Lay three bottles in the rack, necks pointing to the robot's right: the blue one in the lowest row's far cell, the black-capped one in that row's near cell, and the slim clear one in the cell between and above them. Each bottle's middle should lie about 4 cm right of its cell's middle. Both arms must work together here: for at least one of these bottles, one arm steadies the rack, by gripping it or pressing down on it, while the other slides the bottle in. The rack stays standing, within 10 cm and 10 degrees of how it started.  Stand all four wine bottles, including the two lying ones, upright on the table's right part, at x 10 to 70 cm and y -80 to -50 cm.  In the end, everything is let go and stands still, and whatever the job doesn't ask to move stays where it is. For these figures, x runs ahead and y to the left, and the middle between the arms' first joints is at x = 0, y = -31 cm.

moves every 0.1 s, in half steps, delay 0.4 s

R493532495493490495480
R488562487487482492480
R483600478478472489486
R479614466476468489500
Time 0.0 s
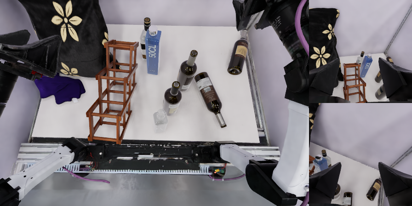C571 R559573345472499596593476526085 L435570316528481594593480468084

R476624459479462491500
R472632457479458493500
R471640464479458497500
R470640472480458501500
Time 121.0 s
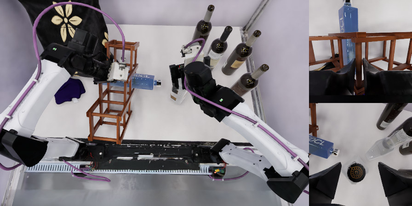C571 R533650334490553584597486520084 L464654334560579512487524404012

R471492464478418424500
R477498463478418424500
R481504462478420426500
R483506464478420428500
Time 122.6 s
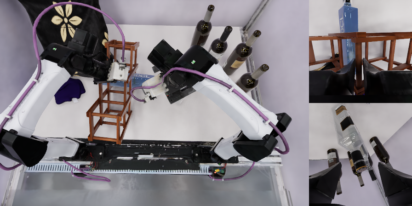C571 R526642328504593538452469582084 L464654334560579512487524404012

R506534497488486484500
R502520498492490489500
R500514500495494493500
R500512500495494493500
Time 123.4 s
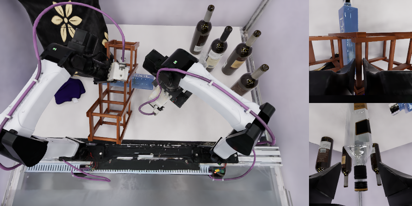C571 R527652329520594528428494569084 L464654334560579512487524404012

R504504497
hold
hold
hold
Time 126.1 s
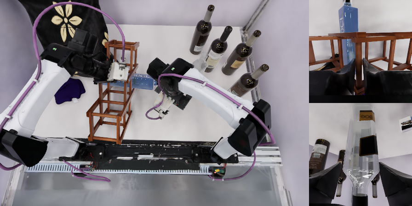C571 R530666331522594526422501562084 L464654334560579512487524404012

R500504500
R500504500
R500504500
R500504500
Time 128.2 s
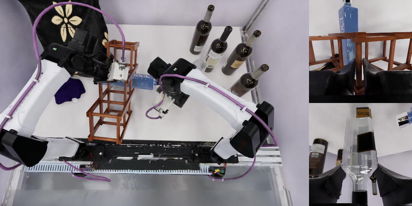C571 R529664331520594528422498562066 L464654334560579512487524404012

R513426480489508510490
R509410481493514521490
R507410481494526541490
R505414477493534555490
R504436471489540564490
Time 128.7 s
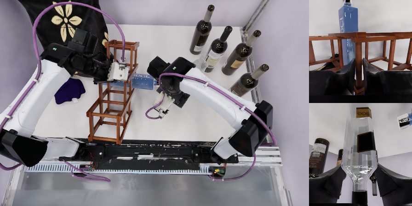C571 R530663330522594525422502562066 L464654334560579512487524404012

R502446467487542570490
R497452466486544573490
R489460467484544573490
R485474468481542571490
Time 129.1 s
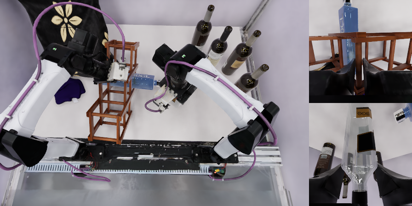C571 R531657329511598515429497571066 L464654334560579512487524404012

R478484469477542572490
R472490472475540572490
R466488474475540572490
R460490475475540572490
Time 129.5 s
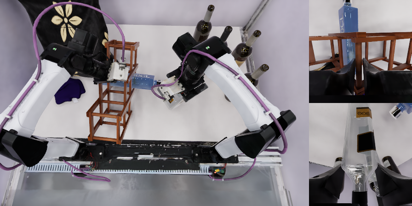C571 R536655325489599504450491586066 L464654334560579512487524404012

R456490474474540574490
R452494474472540574490
R450496476470538575490
R446496477470538573490
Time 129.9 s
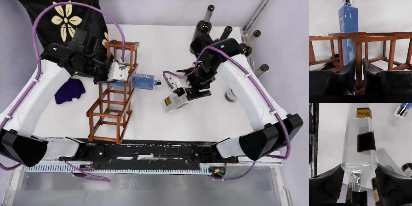C571 R540662321468595492473499596066 L464654334560579512487524404012

R445494479470536573490
R443492480468536573490
R441490482468536575490
R438492488466536575490
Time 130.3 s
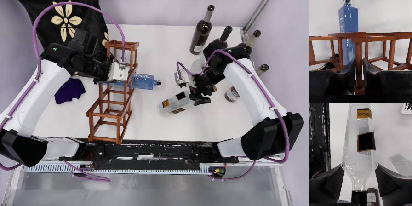C571 R541671316448584485495514599066 L464654334560579512487524404012

R434496493464538576490
R431498497462540578490
R427498500460544578490
R423494498462540576490
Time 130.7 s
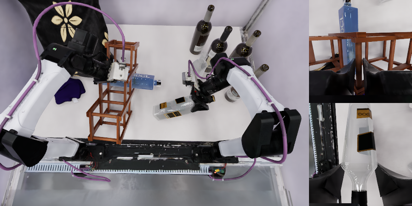C571 R540679311431571483508531595066 L464654334560579512487524404012

R421490497461536572490
R431480497468528561490
R441472500475522552490
R450460507485514540490
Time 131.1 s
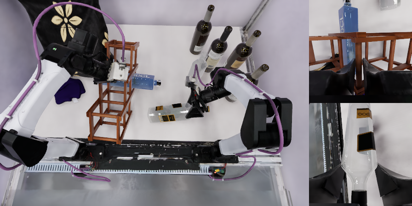C571 R536690305417553483516552584066 L464654334560579512487524404012

R455452510492508533490
R459448514496506531490
R461446513500504528490
R463446511502502528490
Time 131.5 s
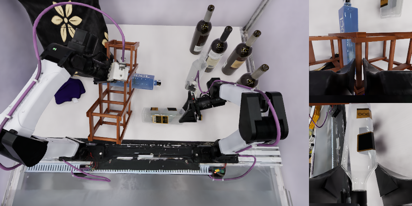C571 R529696301408537487517568571066 L464654334560579512487524404012

R465444513505502525490
R465444511505500525490
R467446511505500525490
R467446509505498525490
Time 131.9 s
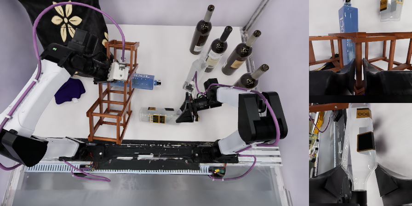C571 R526696301407535488518572567066 L464654334560579512487524404012

R469446506505498525490
R473446506507498525490
R477444507509496525490
R479444507509496525490
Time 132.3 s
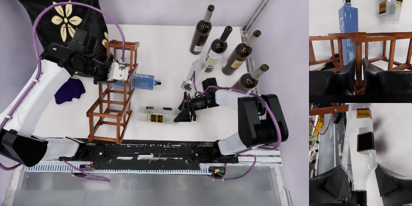C571 R524696301407534489519572567066 L464654334560579512487524404012

R481444507509496525490
R481446507509496525490
R480446505509494525490
R482448502509494525490
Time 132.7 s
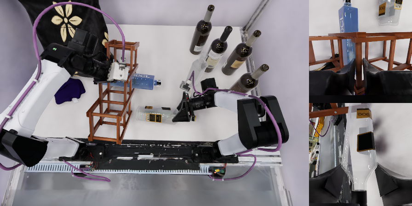C571 R522696301407534490519573566066 L464654334560579512487524404012

R484452500507494523490
R486458498503494522490
R487462496501494522490
R487468494499494520490
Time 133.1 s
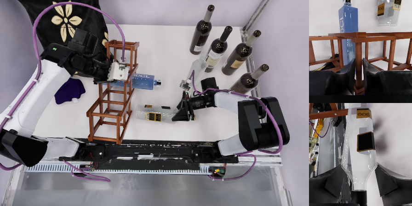C571 R522695302406534491519571567066 L464654334560579512487524404012

R489470495498494518490
R492474497498496516490
R494480499498496512490
R496486501499498508490
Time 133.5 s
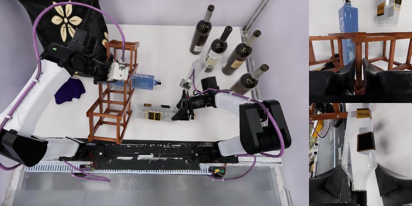C571 R521693303406532491518570570066 L464654334560579512487524404012

R498492502
hold
R502504500
R502504500
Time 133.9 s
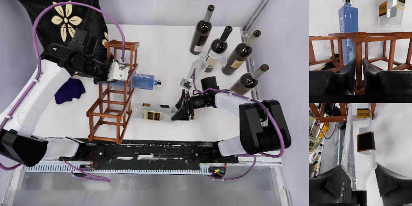C571 R520690302404526490512571569066 L464654334560579512487524404012

R502504500
R502504500
R502504500
R502504500
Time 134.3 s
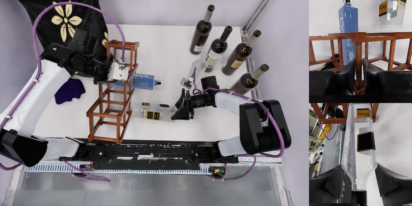C571 R519689302404524489510571570066 L464654334560579512487524404012

R502504500
R500504502
R497504506504500499490
R493502509
R490502514508498501490
R488502514508498499490
R486502514506498497490
R484504516
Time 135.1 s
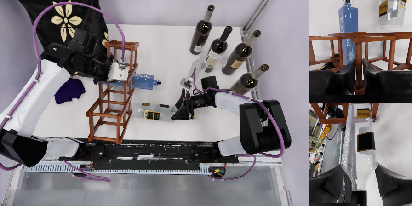C571 R519689302404524489510571569066 L464654334560579512487524404012

R482504519503500495490
R480508519503502494490
R484508518503502492490
R485510520503504492490
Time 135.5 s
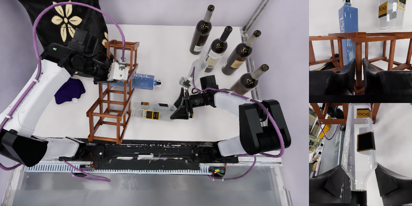C571 R518689303404524489509569571066 L464654334560579512487524404012

R485510520503504492490
R487512522505506491490
R485512524507506489490
R485514526507506489490
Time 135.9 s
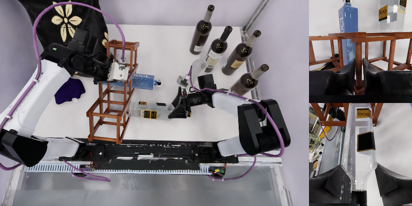C571 R516688304404523487507570572066 L464654334560579512487524404012

R483514526509508489490
R481514527509508491490
R479516527509510493490
R479518525509510493490
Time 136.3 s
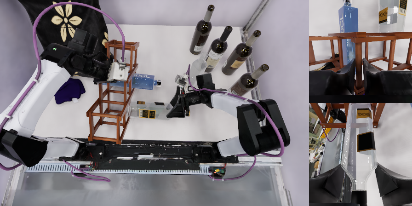C571 R514687304404523486506570571066 L464654334560579512487524404012

R479522521507510493490
R480526519505512493490
R480526519505512493490
R480528519507514493490
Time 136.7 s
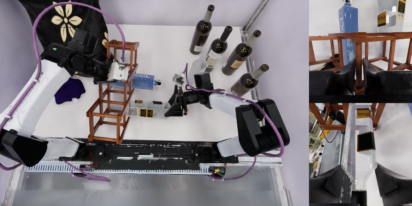C571 R511686306404524486507569572066 L464654334560579512487524404012

R481526521507514493490
R481524523509514495490
R481520523509516495490
R479518525509516495490
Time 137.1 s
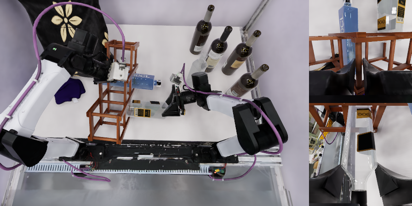C571 R508687306404523486506570571066 L464654334560579512487524404012

R477516523511516494490
R475516526511518494490
R477516525512518496490
R477516525512518496490
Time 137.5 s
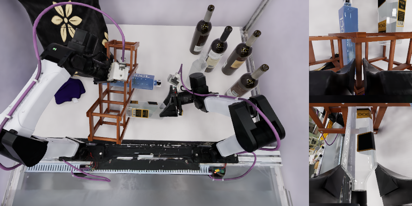C571 R506688305404522486505570571066 L464654334560579512487524404012

R478512529512518498490
R476510532512518498490
R476508532514520498490
R474508530514520498490
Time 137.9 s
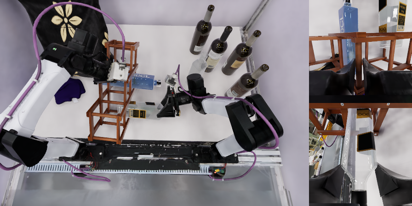C571 R503688305403522486506571571066 L464654334560579512487524404012

R474506532514520498490
R474506532514520498490
R474504532514520498490
R473502536516520500490
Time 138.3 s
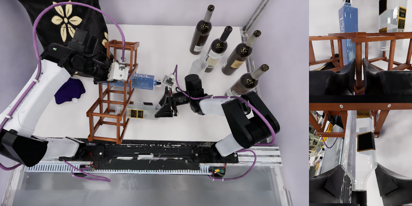C571 R501689305403521486505571570066 L464654334560579512487524404012

R473498540516520500490
R471496542518520502490
R470492546518520502490
R469490551521522503490
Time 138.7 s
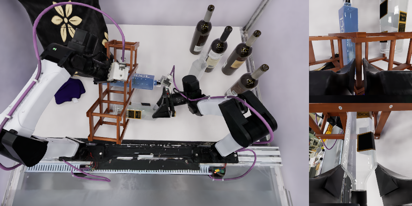C571 R498689304403522485506572569066 L464654334560579512487524404012

R467486553523522503490
R465484555523522505490
R465482557523522505490
R467482557523522505490
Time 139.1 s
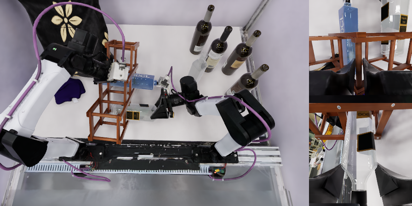C571 R496690303404522485506573568066 L464654334560579512487524404012

R465482555523522505490
R465484555523524505490
R463484554523522505490
R461484554523524505490
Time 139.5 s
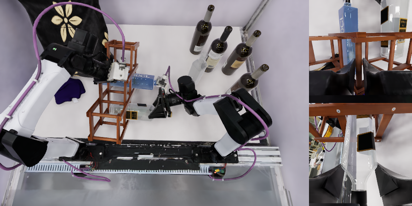C571 R494690304404522484505573568066 L464654334560579512487524404012

R461482556523524505490
R461480556523524507490
R461480558523524507490
R467480557523524507490
